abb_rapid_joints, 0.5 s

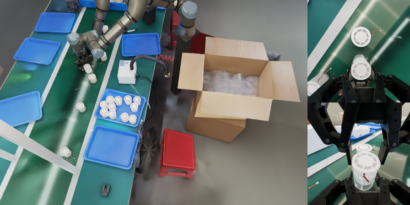R joints -88 -168 -71 -9 148 -65, 759 -109 27, 17 86 -49, 98 -19 0, 57. L joints -104 -154 -56 -60 90 -93, 760 -110 87, 0 0 -100, 98 -20 0, 56. Camera 1072 1026 1466, -31 -35 -88, -74 67 0
T_ROB_R: MoveAbsJ [-88.0,-167.9,-71.1,-9.2,148.5,-65.2], vmax, fine, tool0;
T_ROB_R: g_MoveTo 56.6;
T_ROB_L: MoveAbsJ [-104.5,-154.2,-55.9,-60.2,89.9,-93.3], vmax, fine, tool0;
T_ROB_L: g_MoveTo 56.0;

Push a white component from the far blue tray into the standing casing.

T_ROB_R: g_MoveTo 56.8;
T_ROB_L: MoveAbsJ [-104.5,-155.9,-55.8,-58.7,89.9,-93.3], vmax, fine, tool0;
T_ROB_L: g_MoveTo 46.2;
